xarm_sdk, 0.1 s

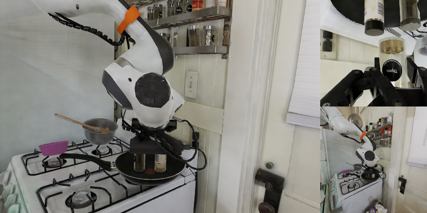R 527 -80 237, 56 66 -50, -76 65 0, 42. Camera 77 -629 456, 64 75 -19, 76 -65 4
arm.set_servo_cartesian([527.1, -79.7, 237.0, 179.5, 59.9, -130.8])
arm.set_gripper_position(405)

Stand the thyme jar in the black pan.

arm.set_servo_cartesian([519.6, -71.5, 202.4, 179.3, 61.4, -129.9])
arm.set_gripper_position(18)
